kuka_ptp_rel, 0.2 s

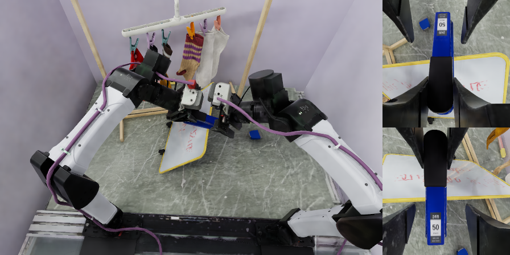R joints 38 80 90 -45 -24 -39, 269 -28 322, 34 78 -52, 92 -17 34, 68. L joints -29 91 103 -63 49 62, 275 33 322, 1 -87 -50, -94 16 -30, 28. Camera -126 46 831, 57 0 -82, 4 -100 3

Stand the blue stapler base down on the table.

R: PTP_REL {A1 -0.16, A2 0.02, A3 0.13, A4 -0.09, A5 -0.30, A6 0.10}
R: GRIP(68.9)
L: PTP_REL {A1 0.08, A2 0.35, A3 0.46, A4 -0.52, A5 0.17, A6 0.04}
L: GRIP(0.0)
